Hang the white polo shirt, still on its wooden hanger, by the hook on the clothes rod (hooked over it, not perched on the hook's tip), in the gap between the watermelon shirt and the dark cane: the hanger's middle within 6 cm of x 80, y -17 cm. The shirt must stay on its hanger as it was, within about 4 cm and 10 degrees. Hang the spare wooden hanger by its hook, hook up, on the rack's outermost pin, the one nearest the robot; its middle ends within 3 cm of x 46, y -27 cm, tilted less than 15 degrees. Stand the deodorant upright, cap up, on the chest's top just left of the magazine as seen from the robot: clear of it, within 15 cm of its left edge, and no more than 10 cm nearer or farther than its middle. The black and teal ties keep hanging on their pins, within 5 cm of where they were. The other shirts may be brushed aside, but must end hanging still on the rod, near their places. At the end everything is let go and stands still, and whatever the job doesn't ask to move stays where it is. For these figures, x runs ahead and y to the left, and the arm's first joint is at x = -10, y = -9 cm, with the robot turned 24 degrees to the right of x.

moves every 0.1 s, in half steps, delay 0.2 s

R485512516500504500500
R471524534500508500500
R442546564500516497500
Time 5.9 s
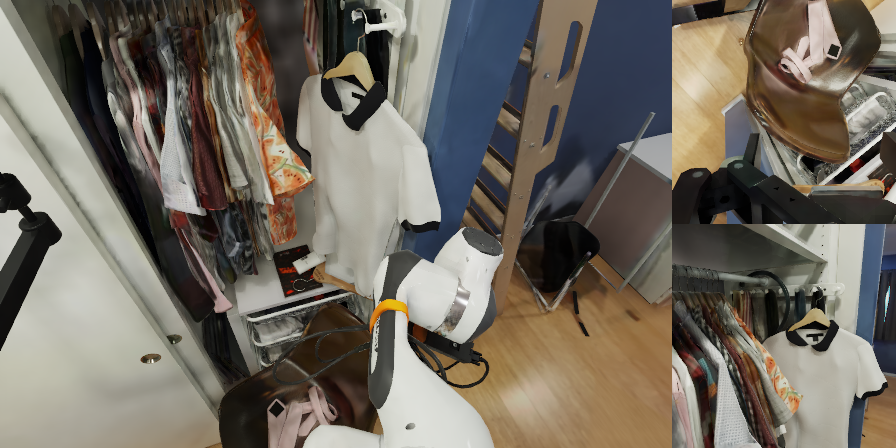C546 R540696350478597503407478529088e513621236

R418564591500524497500
R398580611499530498500
R387592623497532497500
R385598630496534498495
R384600634496536498495
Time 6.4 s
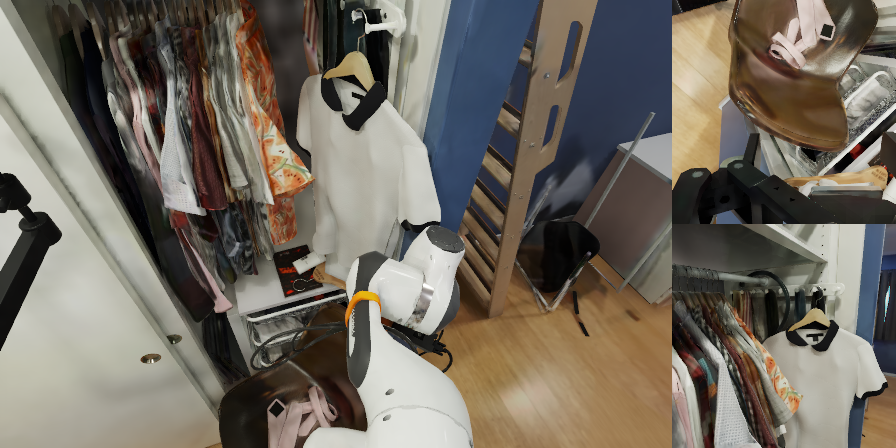C546 R528705363480598507411479539088e514617243

R383600637494536500495
R383598640496536501500
R385596648496536501500
R388598654496536501500
R399602663497538503500
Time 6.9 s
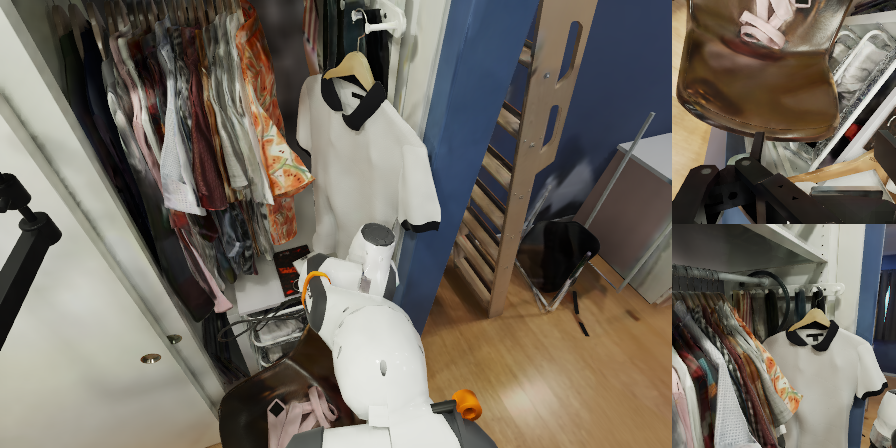C546 R507722385485598511420482558082e516607270

R407606670496538501500
R422610678496538501500
R429612682497538500500
R436608684497536500500
R437604683497534500500
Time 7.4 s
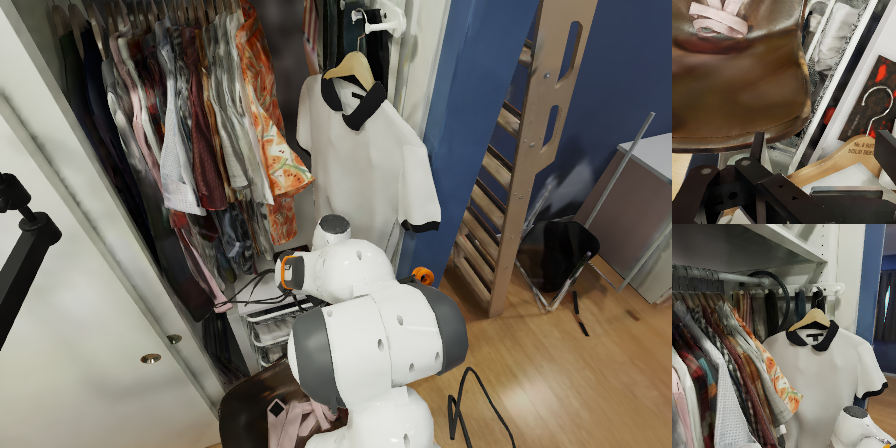C546 R490740411489599513435483574082e515609307

R446588678499526498500
R452574673502520499500
R463554658500514497500
R471538643499508496500
R478524618499504496500
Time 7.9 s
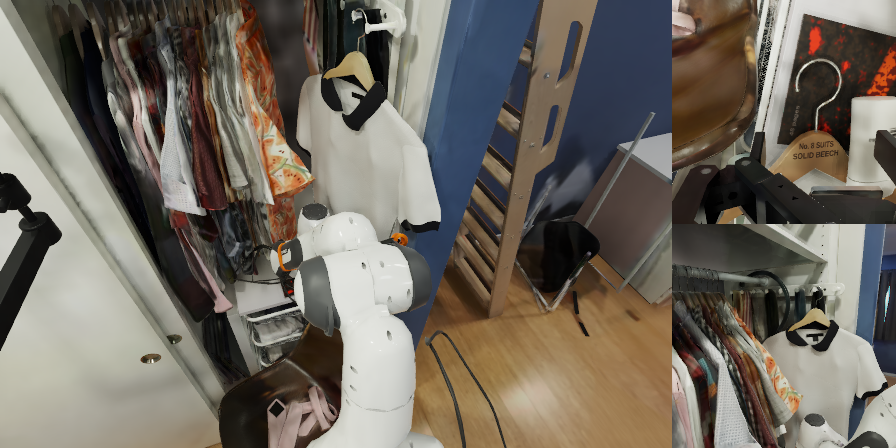C546 R479756439491599514449483584082e513625337

R484514597
R493508565
R497504540
R501500523
R503496513
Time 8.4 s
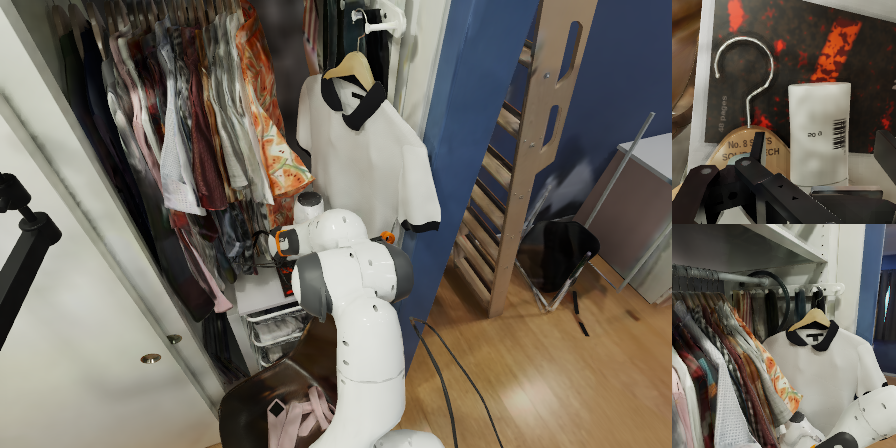C546 R475761456491598515451483585082e510638348

R505494509
R504494507
R502496506
hold
hold
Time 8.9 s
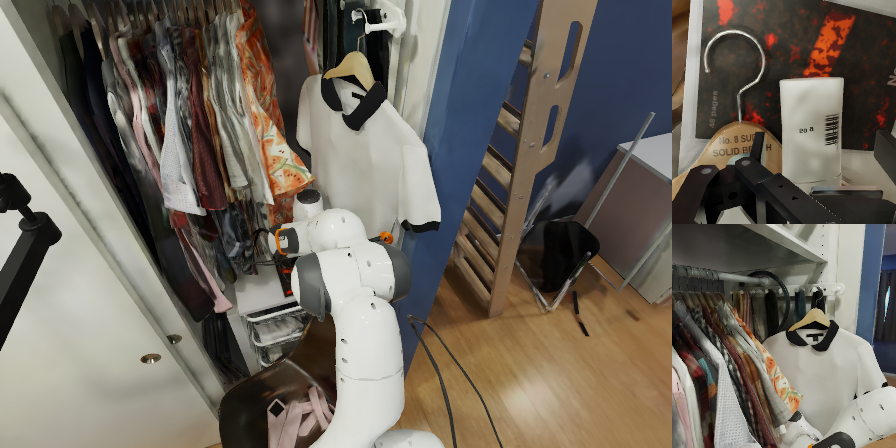C546 R475761458492599514451484586082e510639350

hold
hold
hold
hold
hold
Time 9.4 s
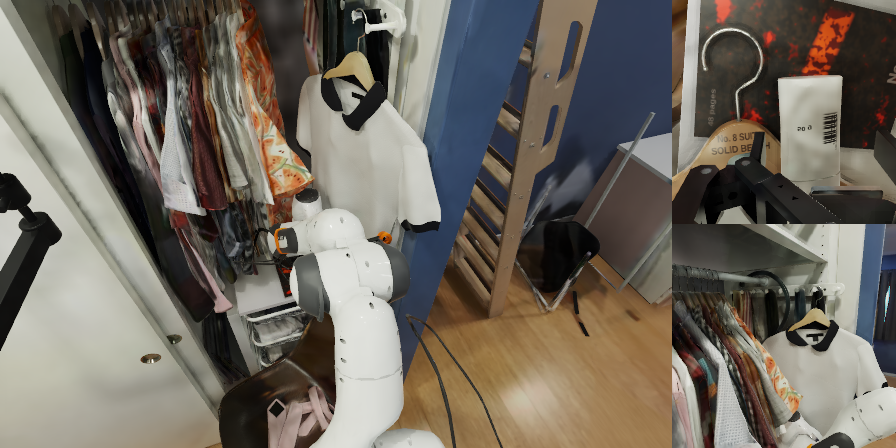C546 R475761459493599514451484586082e509640350

hold
R501508502
R504518505
R504534507498498501500
R505546512501496502500
R502554514
R500556518501494502500
R499546520503494503500
R497536521504494502500
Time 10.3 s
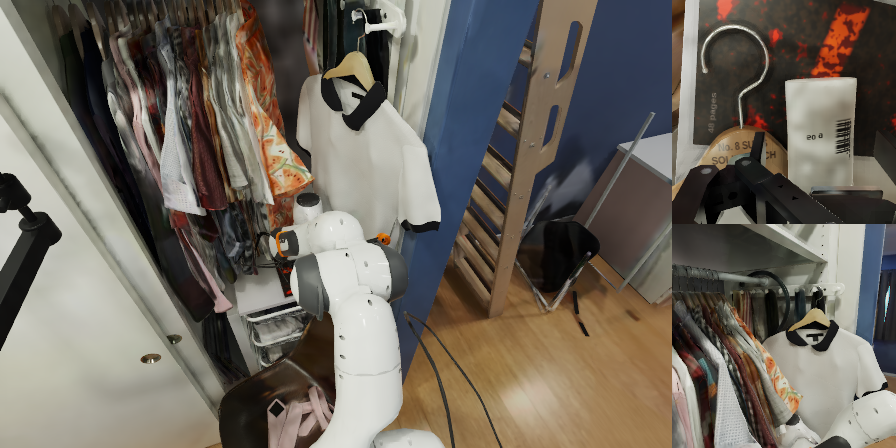C546 R476767459493599512451486586082e509643352

R497522518504494502500
R499510514504496502500
R498504513504496502500
R498500510504496502500
R499500508504496502460
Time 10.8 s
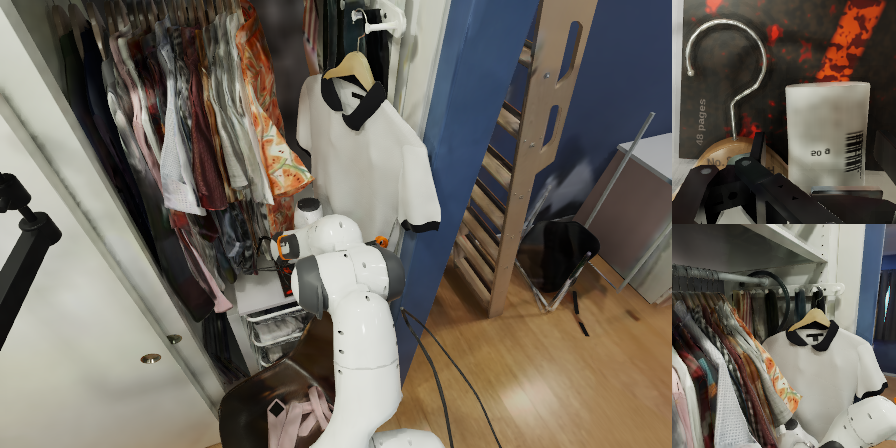C546 R476773460493599512451486586082e509648355

R498502507504496502460
R500502506504496502460
R500502503504496502460
R500502500501498502460
R500502497501500502460
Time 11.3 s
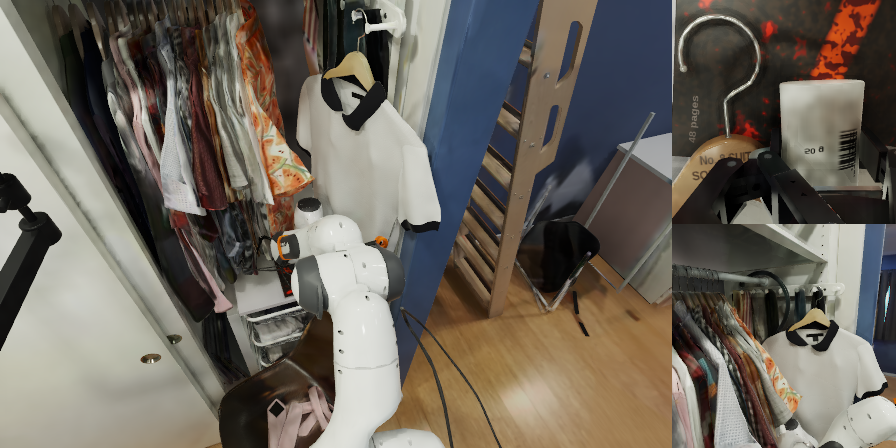C546 R476773461493599513450485585058e509648355

R500502497498500501460
R502502496498500501460
R502502496
R500502494
R500502494
R500502494
R500502494
R500502494
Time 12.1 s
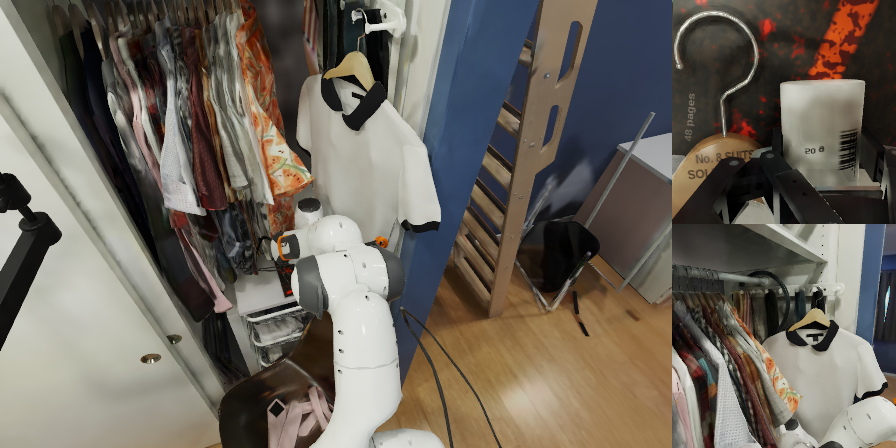C546 R476773462492599514449484584057e509648355

R500502494
R502502496
R502502496
R502502496
R502502496
R496492493
R492484488500502500490
R481470472503506495490
R469458453506510489490
R450444424514520480490
R440432404522524470490
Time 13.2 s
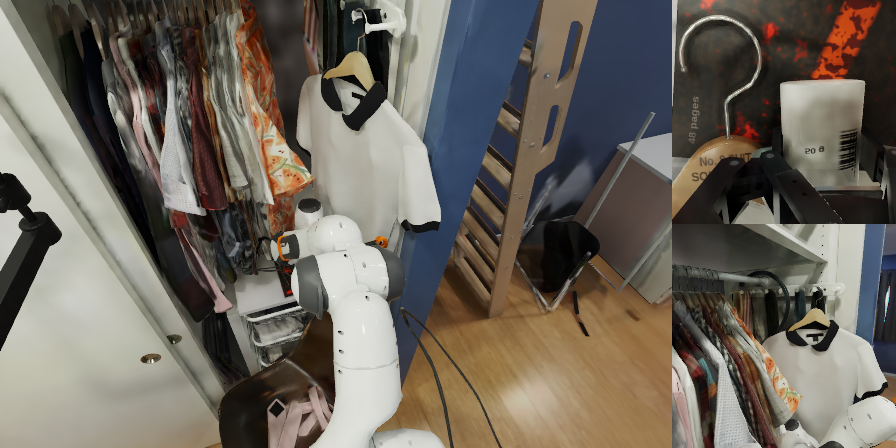C546 R475773460492599513450484585057e507647354

R433426391528526462490
R432422384532526458490
R442428397537518454490
R450436413540510452490
R462448435542502445490
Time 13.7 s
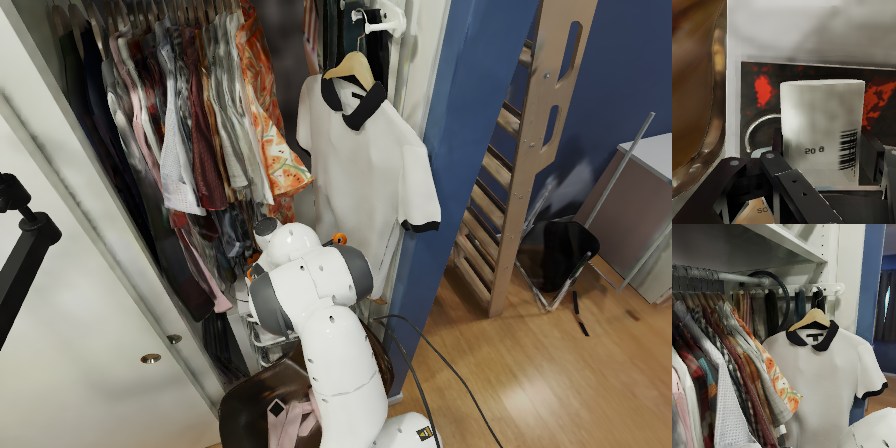C546 R464768442516596524457485589057e490637341

R469454455542494439490
R466458471544488435490
R461462483545486434490
R457466490545482434490
R449466497547480432490
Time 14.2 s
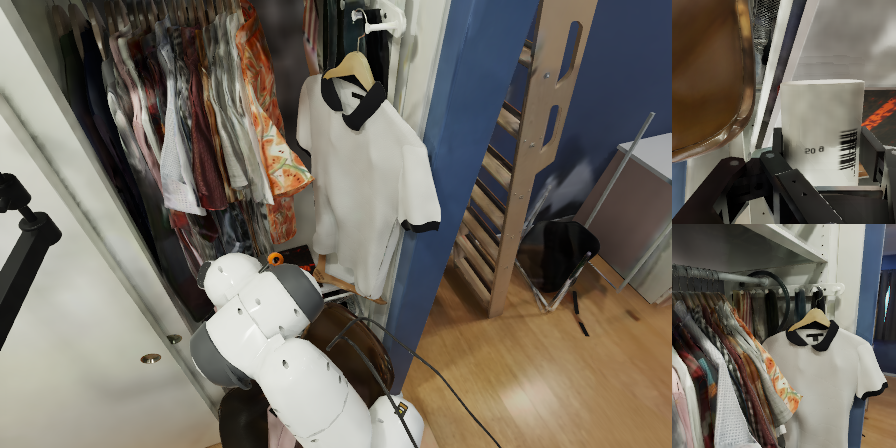C546 R458763426548577542449485585057e471635323

R442468516548472437490
R434470531551466440490
R431478555549456449490
R429484570547448453490
R430492578541446464490e434612449
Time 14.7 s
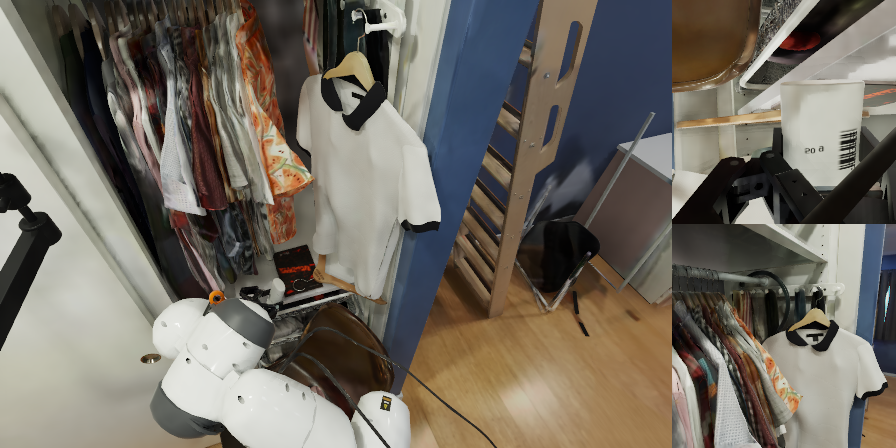C546 R454763420566542562433494574057e454646311

R430494578536448471490e443608454
R429498565528458483490
R430500551522466489490
R434502537516474497490
R439506527510480502490
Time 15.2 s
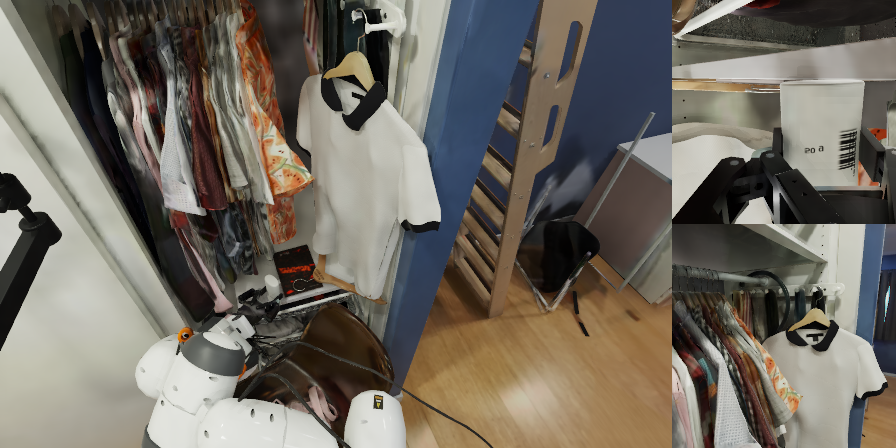C546 R451766428555516582417500555057e444662305

R442506519507482505490e487534482
R444506515504484505490e488528484
R445506513504486505490
R447506509504488505490
R447506509504488507490
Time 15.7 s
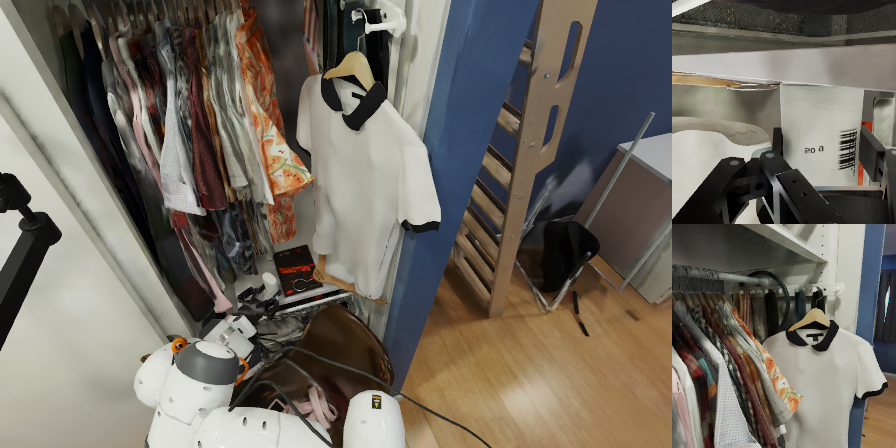C546 R450766431551512585414501551057e442667303

R448506508504488507490
R456506507502490506490
R463506506502492506490
R470506505501494504490
R476506503501494504490
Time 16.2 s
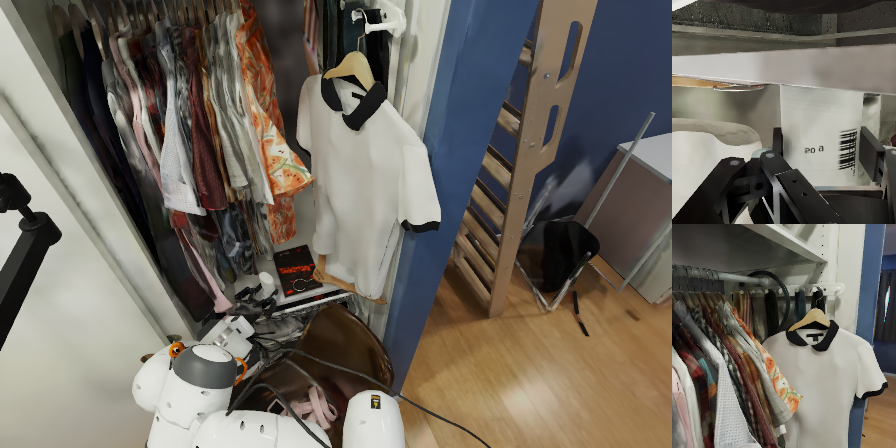C546 R447766432549511587413499549057e442669302

R480506502
R480506502
R480506502
R490504501501498502490
R500502497500500500490
R500502497500500500523
R500502497500500500523
R500502497500500500523e493514483
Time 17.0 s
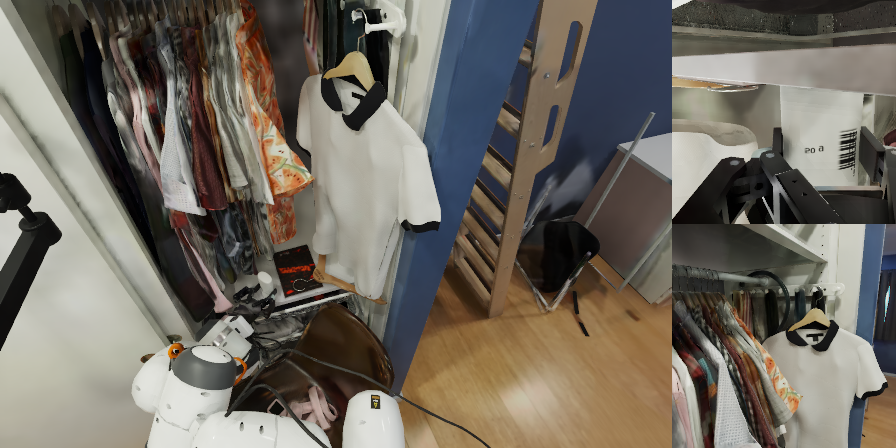C546 R446766432548511587413499548057e442669302

R500498497500500500516e493516480
R489488488502500499508
R480482475
R475480453497500500500
R474474437494502502500
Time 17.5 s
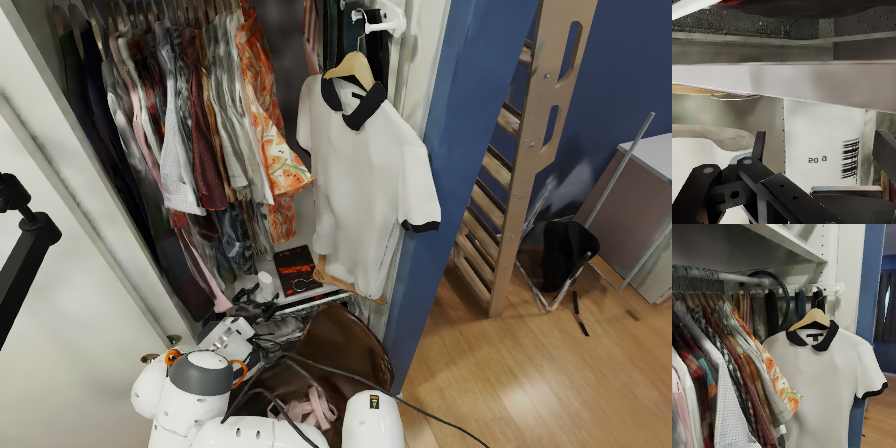C546 R446768431548512587413499548080e441671299

R488464426483506507500e513424451
R500452418471512512500e529386461
R521440418452516521500
R539436420436520527500
R556432421424522535500
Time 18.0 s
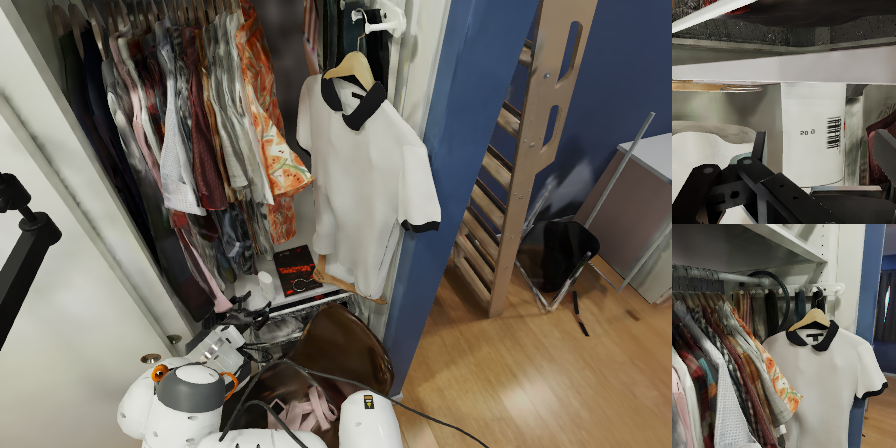C546 R441766421548518586413499549080e442665293

R565430419417524538500
R560432423416522547500
R552434425419520553500
R537438436425520560500
R525438446432518565500
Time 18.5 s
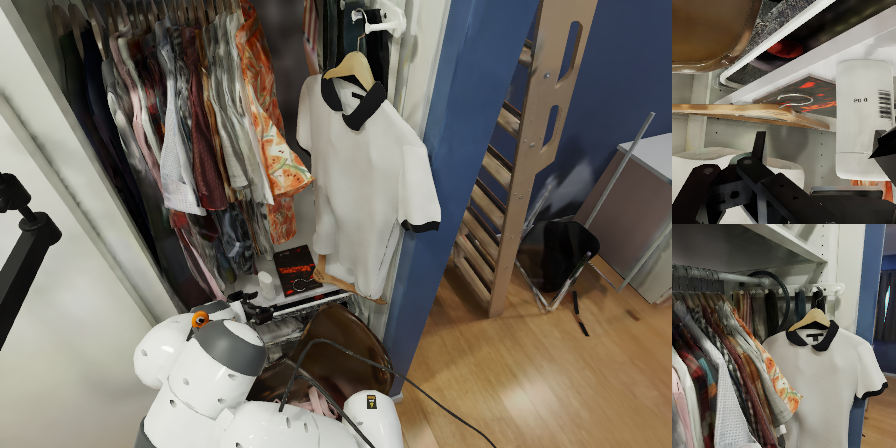C546 R450756412552558563421506561080e458636299

R515438463442520570500
R509440474449520572500
R505438482456520574500
R504436486458520574500
R508420488468522573500
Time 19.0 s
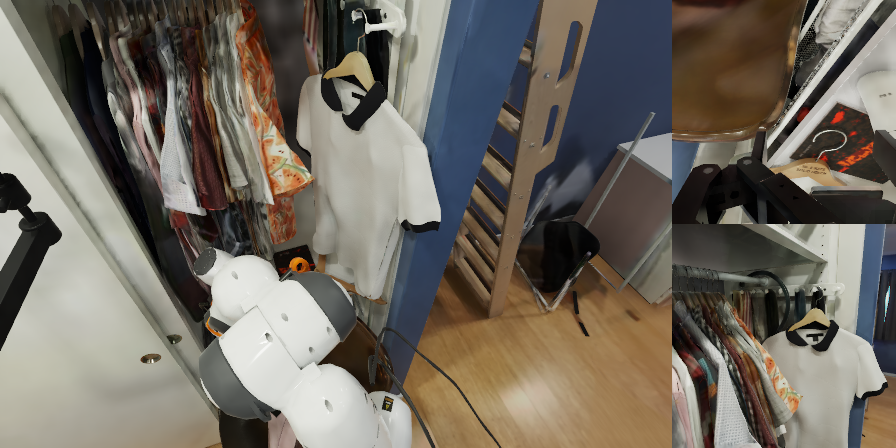C546 R455747408528593525431502572080e486617309

R512402489475522572500
R520370483487524573500
R526342475494526575500
R532316467503528577494
R537300460510530579494
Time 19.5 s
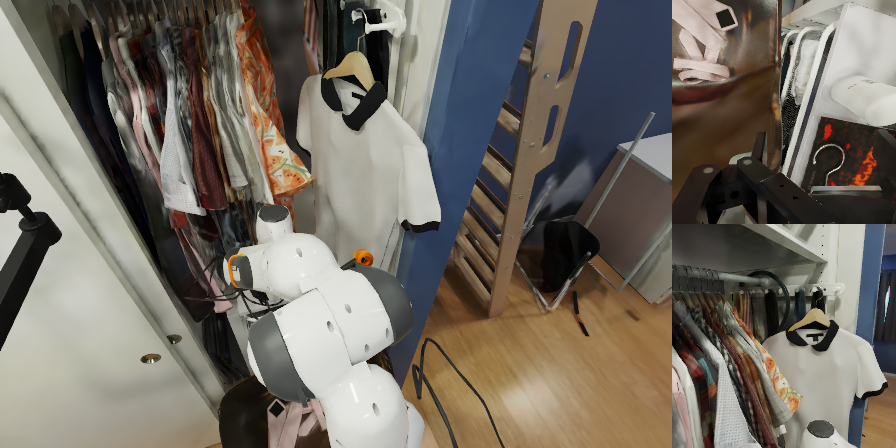C546 R459734411487599509448486584080e504611308

R541292456515530580493
R543290455517532581500e692510342
R543292455519532579495e675530341
R545296458522534577500
R547298459521536569495
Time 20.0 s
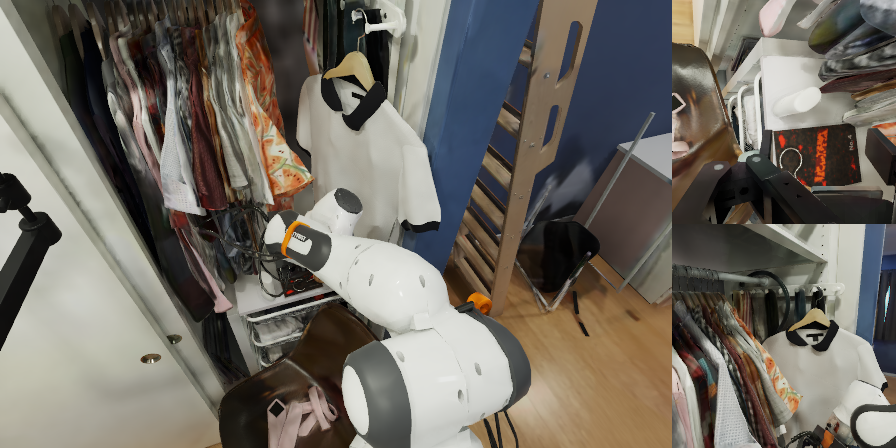C546 R466700411447582523481462591071e533607290

R550302456520536565500
R554302455517538559495
R560304456515540553500
R562306456511540549495e533564365
R567310458511542546500e510558374
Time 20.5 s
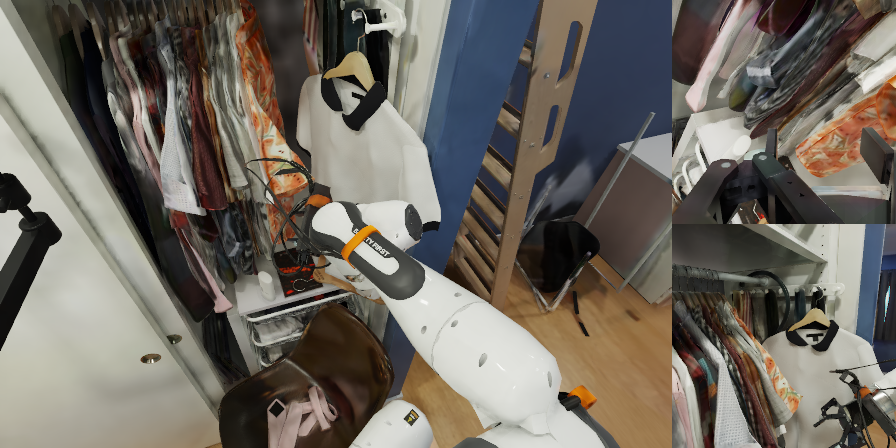C546 R476665408428551548521451584064e554615267

R569314461510542545494
R569318463509544543500
R567320465509542543494
R569316469509542543500
R574320481507540544500
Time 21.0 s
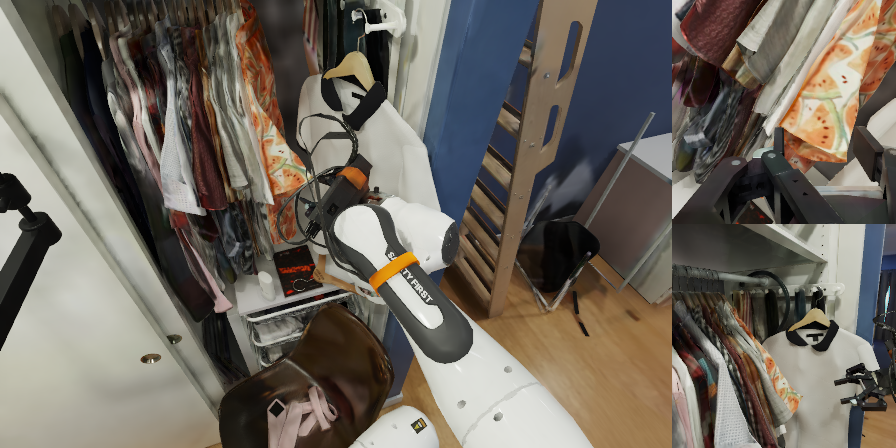C546 R489630404434526570556456570055e556624248

R577326491504538544500
R583340510503534546500
R589350526500530545500
R587368541499524544500
R585382551497520542500
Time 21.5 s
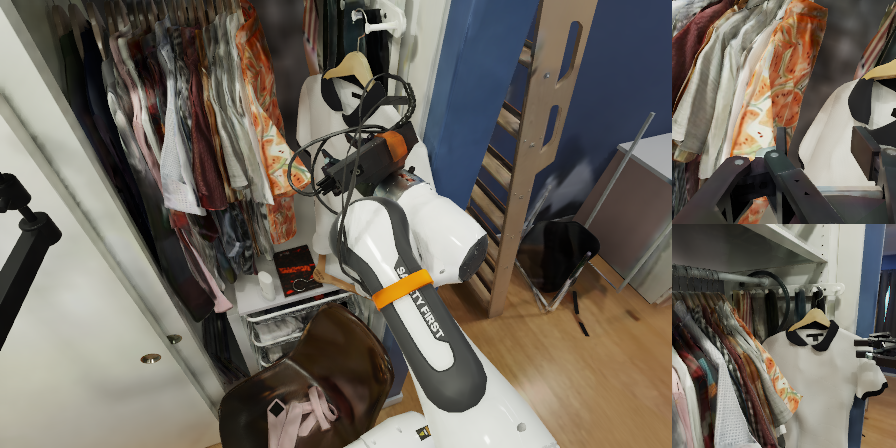C546 R504600401448507585581472551052e550626239

R570404550498516534500
R559418546498514528500e468462539
R536442532499510520500e471472528
R520458520499506511500
R512470511499504508500
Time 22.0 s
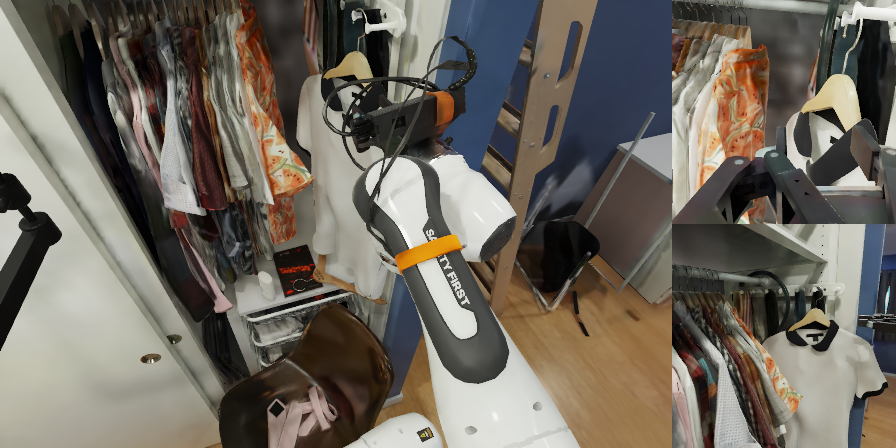C546 R517584408458497591590491542052e547622244

R507476505500502506500
R506476500
R504478499
R503480497
R499488498
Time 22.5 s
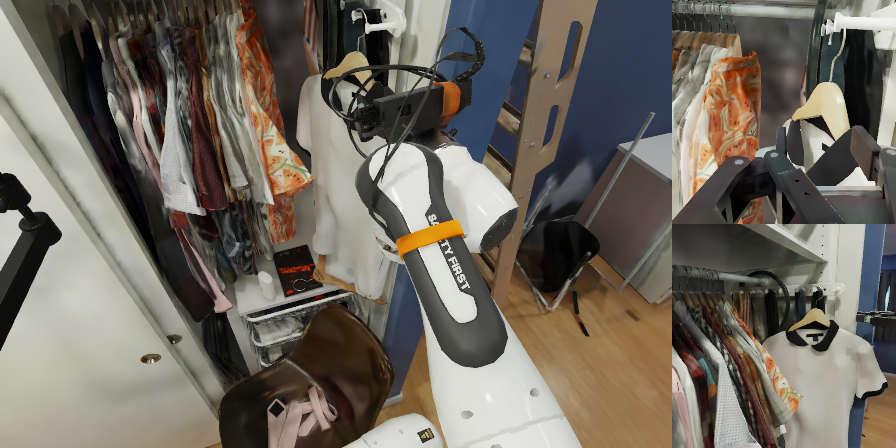C546 R519581410460496591591494540052e545620246

R496496498
R494500500
R497502500
hold
hold
